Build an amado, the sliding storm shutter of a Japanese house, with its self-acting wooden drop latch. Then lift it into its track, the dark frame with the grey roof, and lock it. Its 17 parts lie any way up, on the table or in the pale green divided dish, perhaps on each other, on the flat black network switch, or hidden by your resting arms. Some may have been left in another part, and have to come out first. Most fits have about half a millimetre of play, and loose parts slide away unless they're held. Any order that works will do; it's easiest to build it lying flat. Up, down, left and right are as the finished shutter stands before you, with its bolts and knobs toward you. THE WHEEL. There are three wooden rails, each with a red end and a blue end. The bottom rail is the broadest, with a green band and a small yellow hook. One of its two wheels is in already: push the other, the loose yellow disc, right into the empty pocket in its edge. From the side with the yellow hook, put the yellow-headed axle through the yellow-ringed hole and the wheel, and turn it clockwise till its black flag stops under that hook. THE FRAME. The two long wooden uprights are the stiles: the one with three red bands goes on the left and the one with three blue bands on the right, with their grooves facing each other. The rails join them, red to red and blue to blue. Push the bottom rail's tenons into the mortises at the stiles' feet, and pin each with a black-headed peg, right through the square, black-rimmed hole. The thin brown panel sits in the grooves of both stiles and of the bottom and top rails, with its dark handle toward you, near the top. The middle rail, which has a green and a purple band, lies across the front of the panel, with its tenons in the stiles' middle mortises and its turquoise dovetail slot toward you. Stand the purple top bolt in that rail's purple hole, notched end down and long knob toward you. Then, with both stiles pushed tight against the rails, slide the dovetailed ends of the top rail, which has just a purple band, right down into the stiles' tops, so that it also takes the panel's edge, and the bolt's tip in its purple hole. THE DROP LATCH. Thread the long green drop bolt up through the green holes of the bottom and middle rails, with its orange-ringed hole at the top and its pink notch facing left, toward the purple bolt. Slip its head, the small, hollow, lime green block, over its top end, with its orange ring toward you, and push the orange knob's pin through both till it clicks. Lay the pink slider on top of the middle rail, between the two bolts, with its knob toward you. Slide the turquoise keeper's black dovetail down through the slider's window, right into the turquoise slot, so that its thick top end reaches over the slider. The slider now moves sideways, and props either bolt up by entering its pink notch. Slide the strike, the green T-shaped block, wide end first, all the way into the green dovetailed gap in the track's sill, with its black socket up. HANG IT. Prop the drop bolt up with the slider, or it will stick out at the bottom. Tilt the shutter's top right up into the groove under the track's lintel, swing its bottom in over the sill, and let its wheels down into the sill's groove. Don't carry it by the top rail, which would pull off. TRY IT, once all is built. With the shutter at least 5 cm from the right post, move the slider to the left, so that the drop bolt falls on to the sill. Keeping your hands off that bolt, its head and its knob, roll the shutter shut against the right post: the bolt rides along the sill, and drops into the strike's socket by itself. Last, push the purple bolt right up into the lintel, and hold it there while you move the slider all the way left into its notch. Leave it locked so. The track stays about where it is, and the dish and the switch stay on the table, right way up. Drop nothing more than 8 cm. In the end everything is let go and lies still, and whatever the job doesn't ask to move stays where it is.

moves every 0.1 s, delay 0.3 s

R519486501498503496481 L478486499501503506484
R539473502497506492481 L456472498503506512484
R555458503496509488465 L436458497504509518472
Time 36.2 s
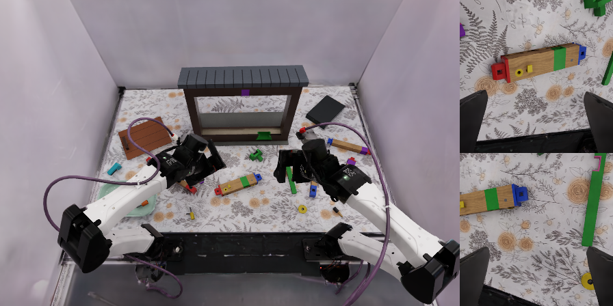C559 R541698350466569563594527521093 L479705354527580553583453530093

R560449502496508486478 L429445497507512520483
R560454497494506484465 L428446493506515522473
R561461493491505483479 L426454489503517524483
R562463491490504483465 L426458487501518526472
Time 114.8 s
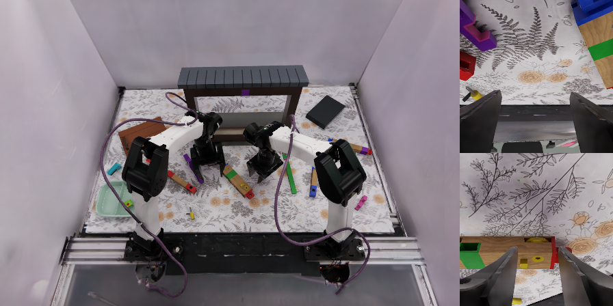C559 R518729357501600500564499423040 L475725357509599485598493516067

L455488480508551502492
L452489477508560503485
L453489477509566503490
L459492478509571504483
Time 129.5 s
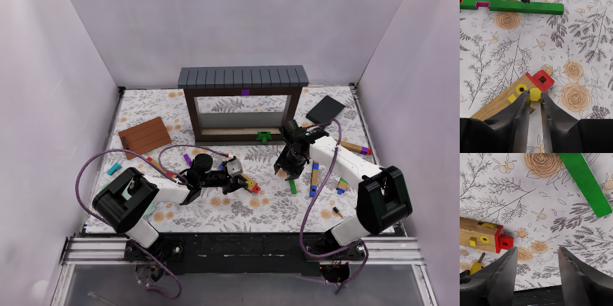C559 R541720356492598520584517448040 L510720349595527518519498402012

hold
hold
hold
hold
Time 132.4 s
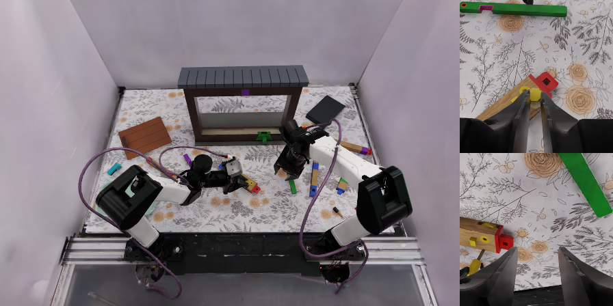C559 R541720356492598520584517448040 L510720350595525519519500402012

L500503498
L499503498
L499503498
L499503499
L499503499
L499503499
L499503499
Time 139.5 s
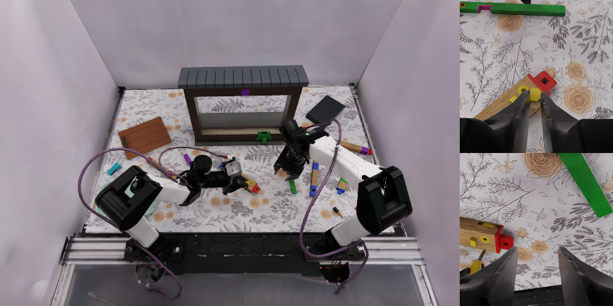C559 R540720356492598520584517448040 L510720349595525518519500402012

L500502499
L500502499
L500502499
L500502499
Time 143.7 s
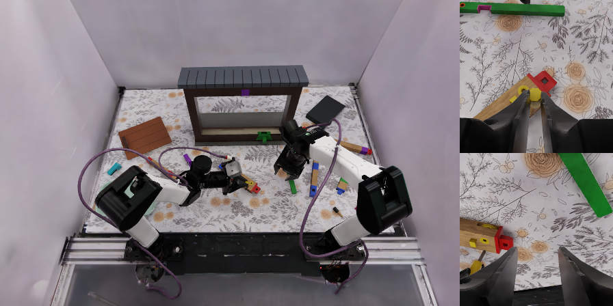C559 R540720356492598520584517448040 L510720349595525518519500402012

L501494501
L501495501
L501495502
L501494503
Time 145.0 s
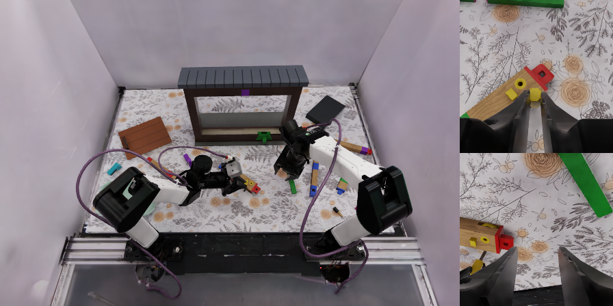C559 R540720356492598520584517448040 L509722349594528518519498402012

L501497500
L501498499
hold
hold
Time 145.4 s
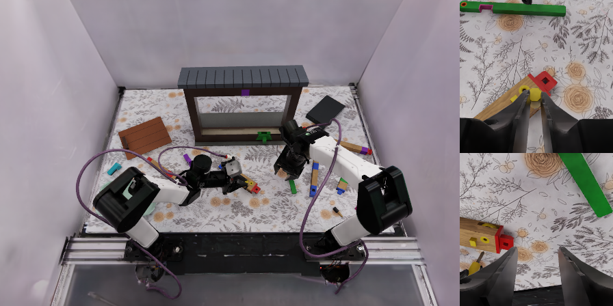C559 R540720356492598520584517448040 L510720349595525519519500402012

L500501500
L499504500
L499504500
L500504499
L499505499
L499506499
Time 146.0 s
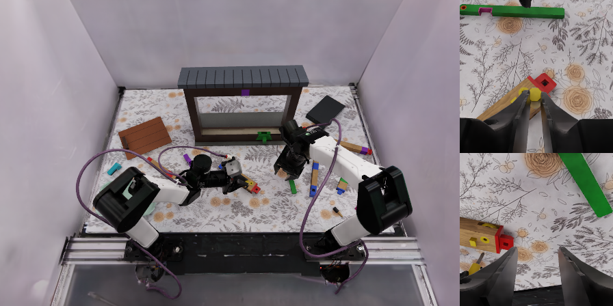C559 R540720356492598520584517448040 L510719349595525518518501402012

L499506499
L499506499
L499506499
L498506499
L499505499
L499503499
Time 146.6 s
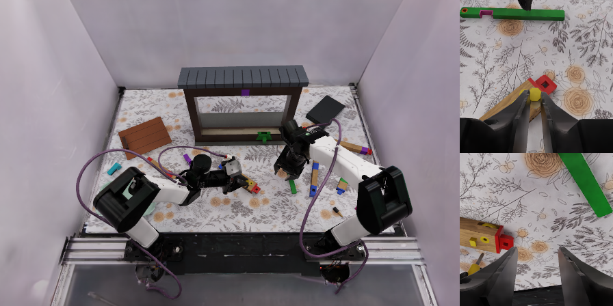C559 R540720356492598520584517448040 L510719349595524518518501402012

L499502499
L499502499
L499502500
L499502500
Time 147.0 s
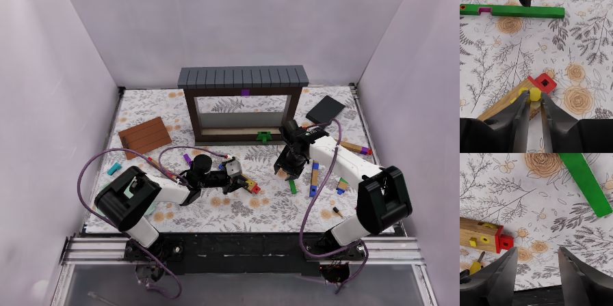C559 R540720356492598520584517448040 L510720349595525518518500402012

L498502500
L499502499
L499502499
L499502499
L499502499
L499502499
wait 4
L499500500
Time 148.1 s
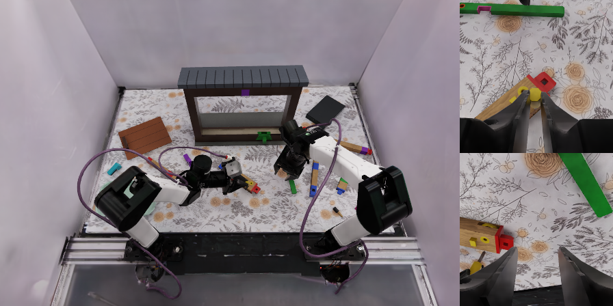C559 R540720356492598520584517448040 L510720349595525518518500402012

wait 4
L500500501
L500501502
L500501502
L500501502
hold
hold
hold
L500501501
L500502500
L500502500
L500502500
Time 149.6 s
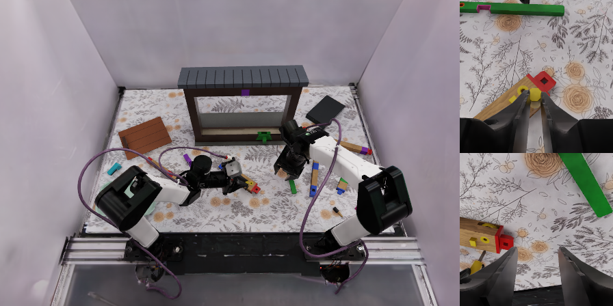C559 R540720356492598520584517448040 L510720349595525518518500402012

L499502499
L499502499
L499502499
L499502499
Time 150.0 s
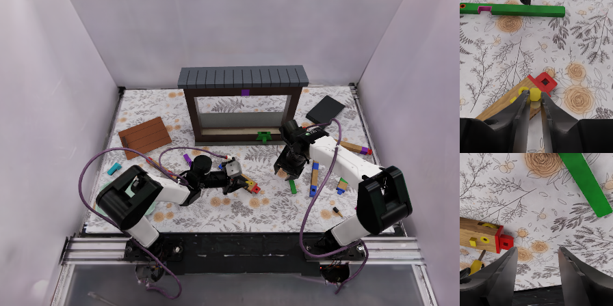C559 R540720356492598520584517448040 L510720349595524518518501402012

L499502499
L499502499
L499502499
L499502499
L499502499
L499502499
L499502499
L499502499
L499502499
L499502499
L499502499
L499502499
L500502499
L500502499
L500502499
L500502499
L500502499
L500502499
L500502499
L500500499
L500499499
L500498499
L500497499
L500497499
L500497499
L500497499
L500497499
L500497499
L501497500
L501497501
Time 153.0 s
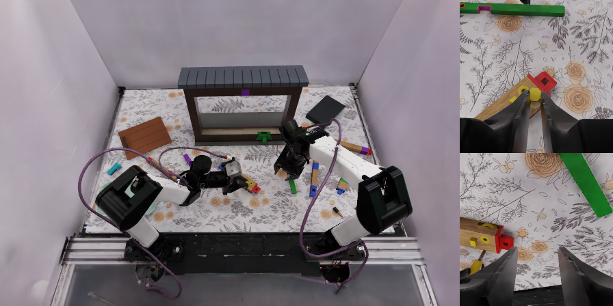C559 R540720356492598520584517448040 L510720349595525518518500402012

L503492503502500498490
L503490505504500497490
L503490504504500497490
L503490504504500497490
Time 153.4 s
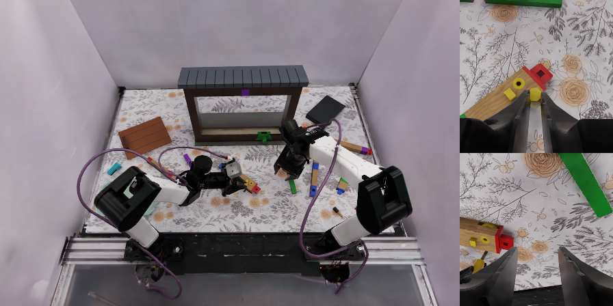C559 R540720356492598520584517448040 L509722348594528517518497402012

L504490504504500497490
L503491504503500497490
L503493504503500498490
L502495503
L502497502
L501497502
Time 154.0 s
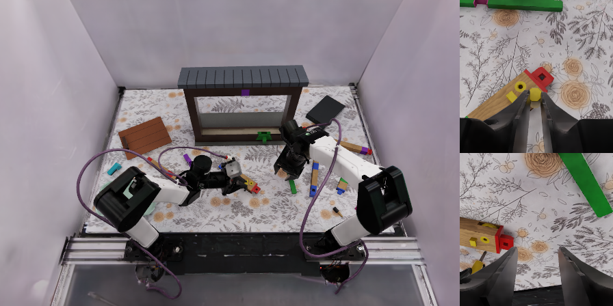C559 R540720356492598520584517448040 L509721349595527517518499402012

L501498502
L501498501
L501499501
hold
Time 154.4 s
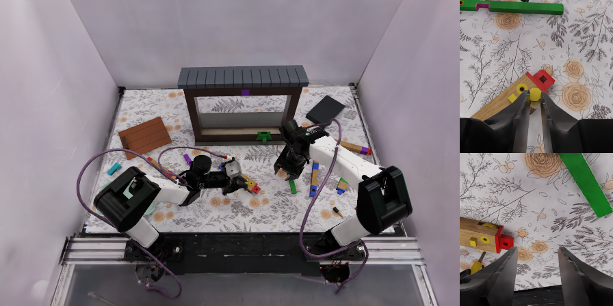C559 R540720356492598520584517448040 L510720349595526518518499402012

hold
hold
hold
L500502500
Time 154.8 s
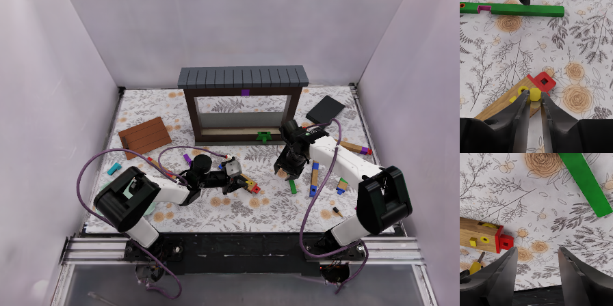C559 R540720356492598520584517448040 L510720349595525518518500402012

L500503500
L500503500
L500503500
L500503500
L500503500
L500503500
L500503500
L500503500
L499503500
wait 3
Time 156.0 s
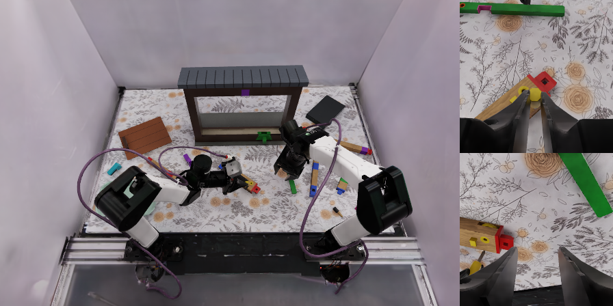C559 R540720356492598520584517448040 L510720349595525518518500402012

L499502499
L500503499
L500503499
L499503499
L499502498
L499502498
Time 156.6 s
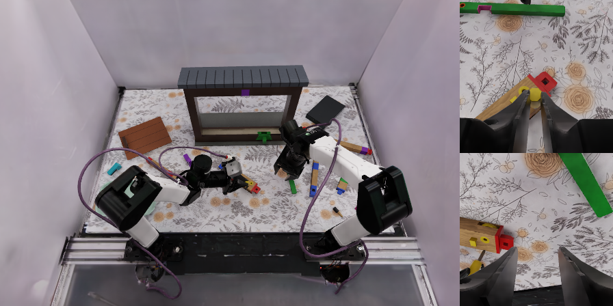C559 R540720356492598520584517448040 L510720350595525518518500402012

L499502498
L499502498
L499502498
L499502498
L499502498
L499502498
L499502498
L499502499
L499502499
L499502499
L499502498
L499502499
L499502499
L499502499
L499502499
L499502499
L499502499
L499502499
L499502499
L499502499
L499502499
L499502499
L500503499
L500503499
L500503499
L499503500
L499503500
L500502500
L500502499
L500502499
L500502500
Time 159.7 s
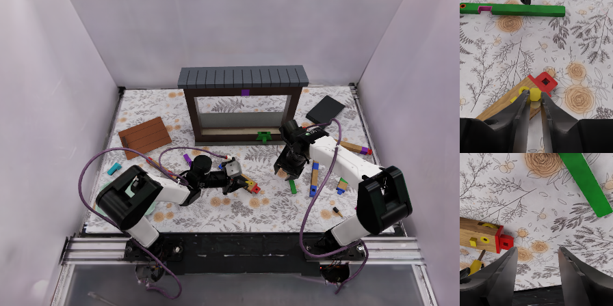C559 R540720356492598520584517448040 L510720349595525518518501402012

L499502500
L500502500
L500502499
L500502499
L500502500
L499502500
L499502500
L500502500
L500502499
L500502500
L499502500
hold
L500502499
L500502499
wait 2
L500500500
L501498500
L501496500
L501493501
L501494501
L501493502
L501493502
L501493502
L502493502
L502493502
L502493502
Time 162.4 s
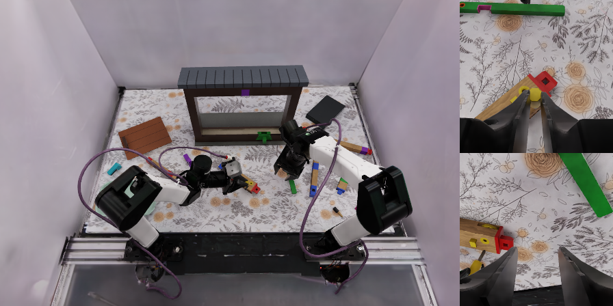C559 R540720356492598520584517448040 L510720349595525518518500402012

L501494502
L502494502
L502494503
L502494503502500498490
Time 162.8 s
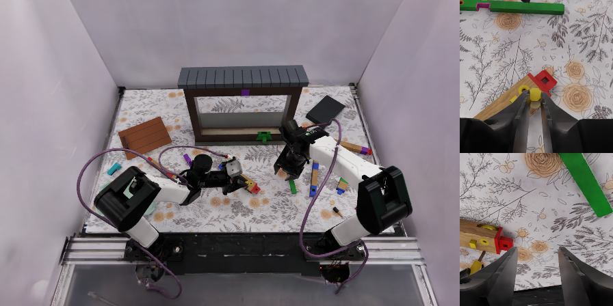C559 R540720356492598520584517448040 L510720349595527517518499402012

L502494503502500497490
L503491503503500496490
L504489504504500496490
L504489504504500496490
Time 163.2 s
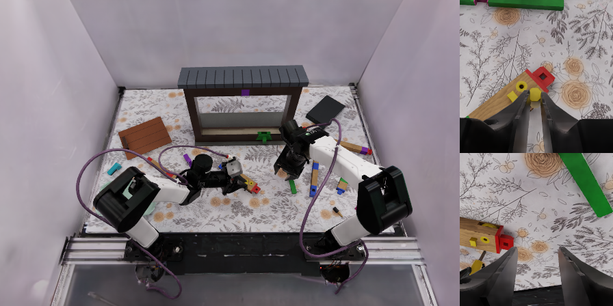C559 R540720356492598520584517448040 L509721349594529517519497402012

L504490504504500496490
L503491503504500496490
L502494502503500497490
L501497501
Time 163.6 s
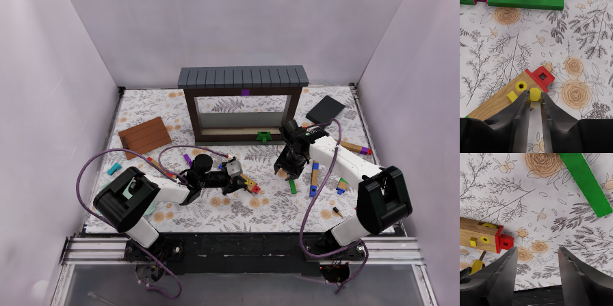C559 R540720356492598520584517448040 L510721349594528517519498402012

hold
L499504499
L499505498
L499504498
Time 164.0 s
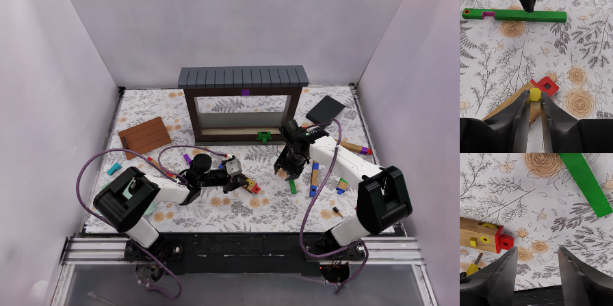C559 R540720356492598520584517448040 L511718350595524519519501402012

L499503498
L499502498
L499503498
L498504498498500501490
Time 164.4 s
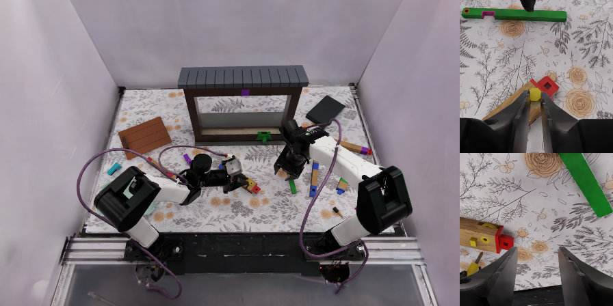C559 R540720356492598520584517448040 L511719350595524519519501402012

L498506496
L498506497
L498505497
L499503498
L500502499
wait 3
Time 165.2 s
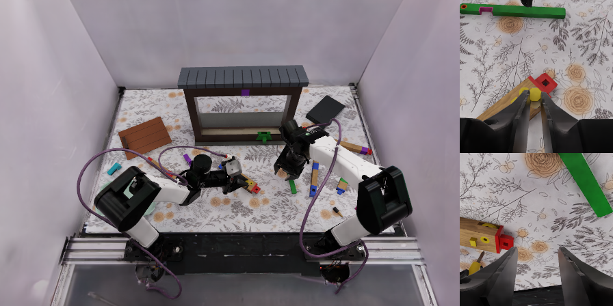C559 R540720356492598520584517448040 L510720350595525518519499402012

hold
hold
hold
L500500500
L500501500
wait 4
L500501500
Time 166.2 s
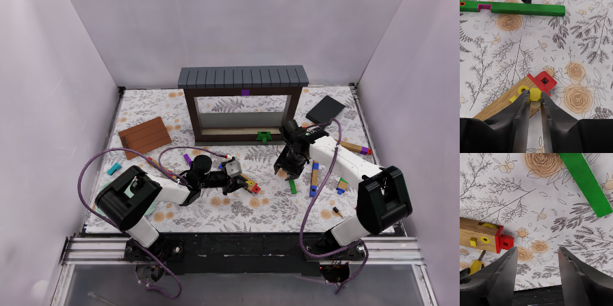C559 R540720356492598520584517448040 L510720349595525518519499402012

L500502500
hold
L500502499
hold
L500502499
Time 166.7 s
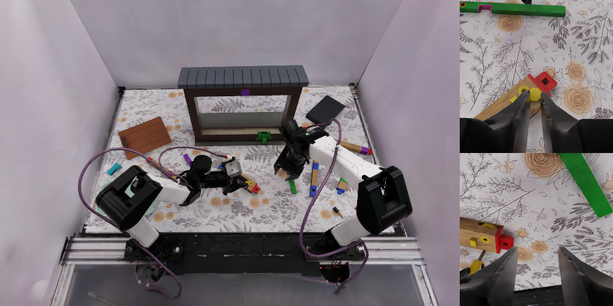C559 R540720356492598520584517448040 L510720350595525518519500402012

L500502499
hold
L500502499
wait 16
L499502500
L499502501
L499502501
L499502501
L499502501
L499502501
L499502501
hold
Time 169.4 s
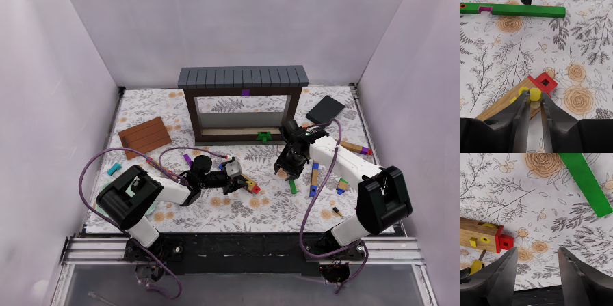C559 R540720356492598520584517448040 L510720350595524518519500402012

hold
L499502501
L500497500500500500490
L500492500
L502490502501498499490
L504488503501496499490
L508487507500491499490
L509487510500488499490
L509487511501489499490
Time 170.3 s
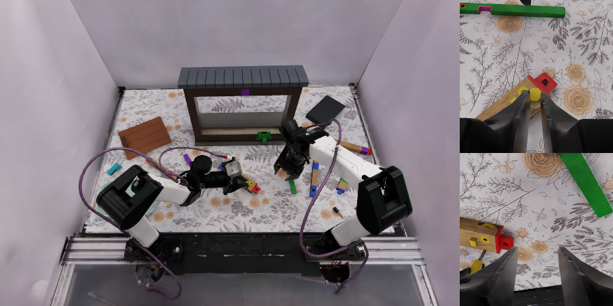C559 R540720356492598520584517448040 L510720349595524518519500402012

L508487514501489498490
L508487515501488498490
L509487516501487498490
L508487515502489498490
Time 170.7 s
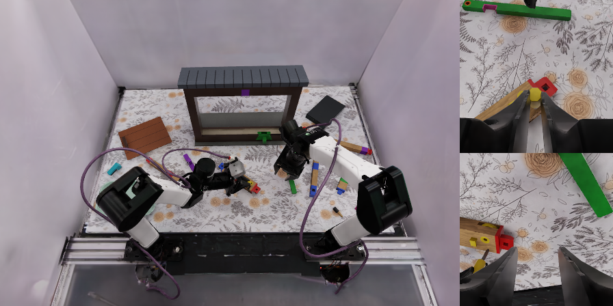C559 R540720356492598520584517448040 L512720350593526525527499404012

L506489515502491498490
L504491514502493498490
L504491513503495498490
L503491512503495498490
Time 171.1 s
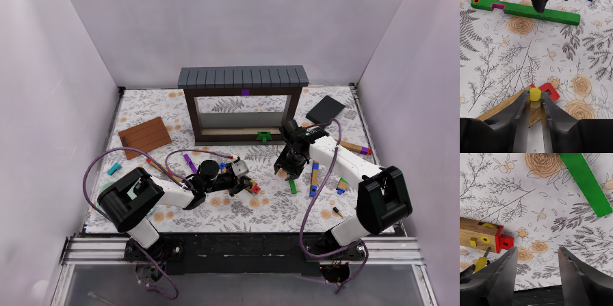C559 R540720356492598520584517448040 L514720351591527532533498406012

L503491511503496498490
L502491511503496498490
L502491510503496498490
L502491510503497498490
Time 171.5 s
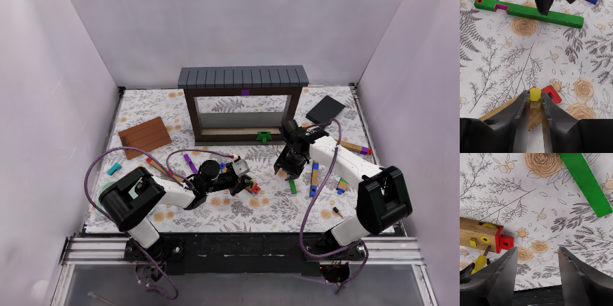C559 R540720356492598520584517448040 L514720351590527533535497406012

L502491510503497499490
L502491508503498499490
L502491505503499498490
L502491502503500498490
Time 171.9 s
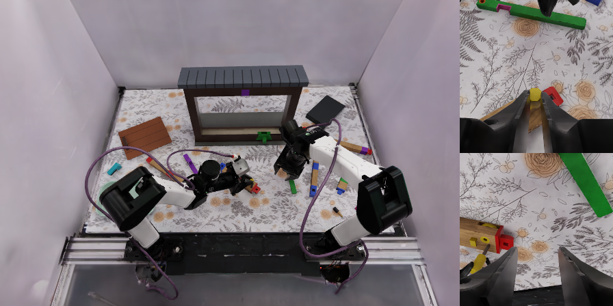C559 R540720356492598520584517448040 L515720352590527535537497407012

L502491500502501498490
L503491499502502498490
L503492500502502498490
L503492499502502498490
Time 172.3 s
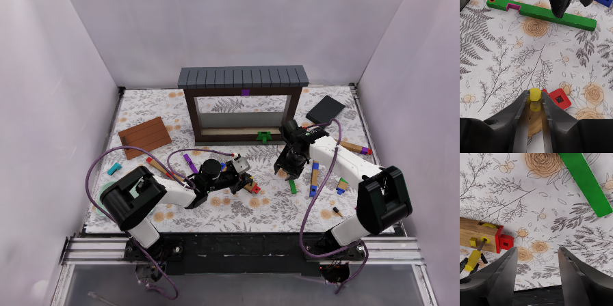C559 R540720356492598520584517448040 L514721354588527538540498408012

L503493499502502498490
L502494498502502498490
L501494498
L501494499
L501495499
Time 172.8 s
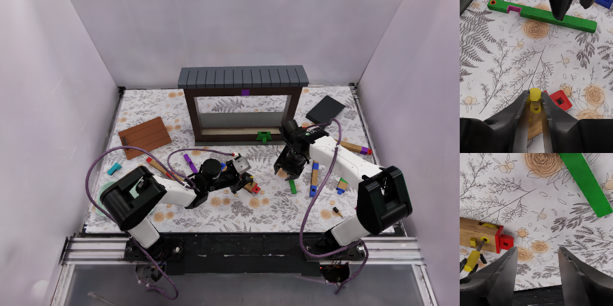C559 R540720356492598520584517448040 L514720355588527538540499408012

L501498500
hold
hold
L499502500
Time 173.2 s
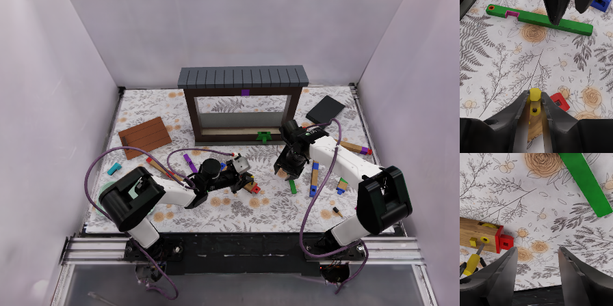C559 R540720356492598520584517448040 L515718354589525537539500408012

L499503500
L499504499
L499504499
L498506499
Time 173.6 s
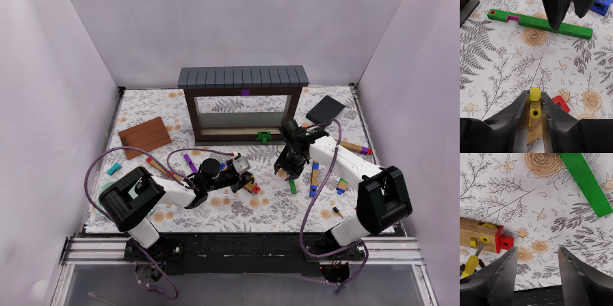C559 R540720356492598520584517448040 L515718354590524537538500408012

L498508499498499501490
L497510499497499502490
L497513498497499502490
L496513499496499502490
L497513498496499502490
L496511498497499502490
L497510497497500502490
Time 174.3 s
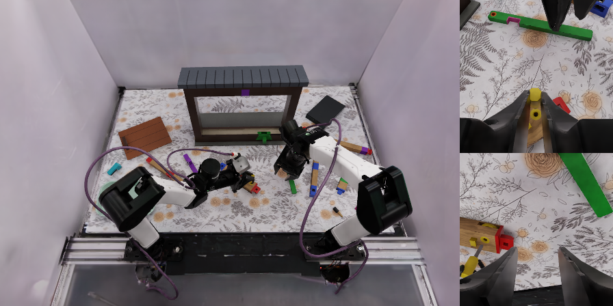C559 R540720356492598520584517448040 L515717355590523537538500408012

L497510497497500502490
L497510497497500502490
L497510497497500502490
L497509497497500502490
L498506498
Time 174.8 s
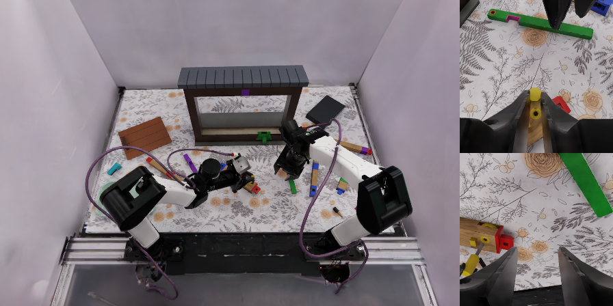C559 R540720356492598520584517448040 L515718355590524537538500408012

L499503499
L499502499
L499502500
L499502500
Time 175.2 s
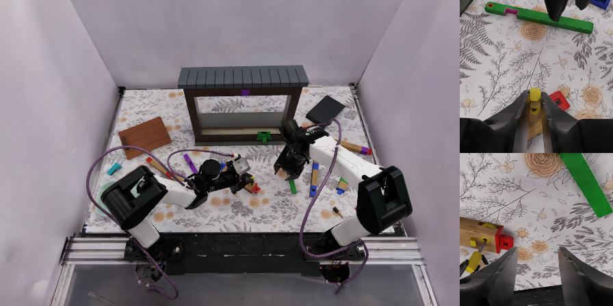C559 R540720356492598520584517448040 L515720354589525537538499408012

L499502500
hold
hold
hold
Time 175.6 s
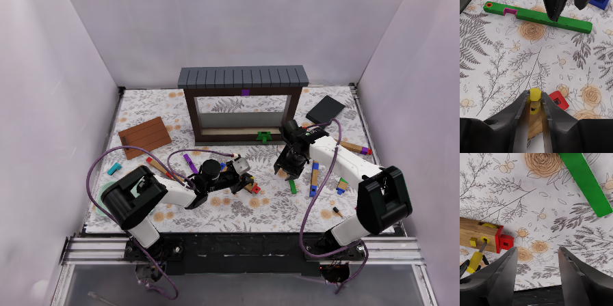C559 R540720356492598520584517448040 L515720354589526537538499408012

hold
hold
L499501501
L499502502500499499490
L499502502
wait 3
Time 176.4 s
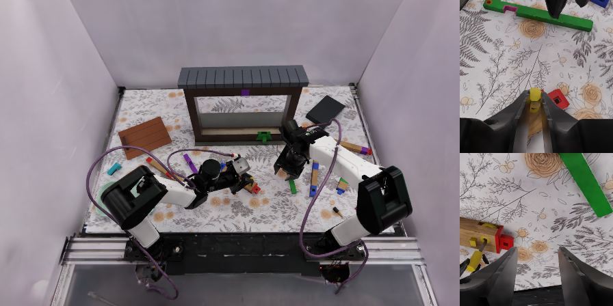C559 R540720356492598520584517448040 L514721354589526537539498408012

hold
hold
hold
hold
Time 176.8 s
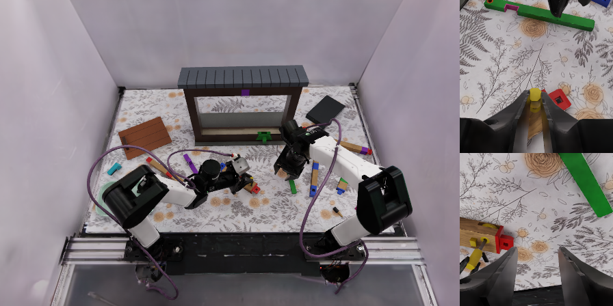C559 R540720356492598520584517448040 L514721354589526537539498408012

hold
L500501500
L500502500
L500502500
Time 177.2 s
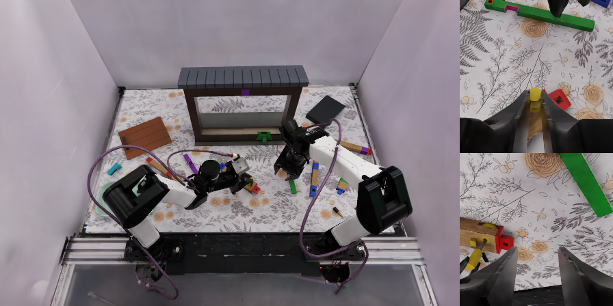C559 R540720356492598520584517448040 L514721354589526537539498408012

hold
hold
hold
L500502500
L500503500
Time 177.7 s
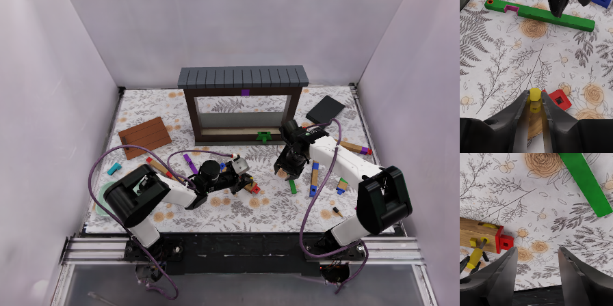C559 R540720356492598520584517448040 L514721354589525537539498408012

L500503499
L500502500
hold
L501497501
L501497501
L501497501
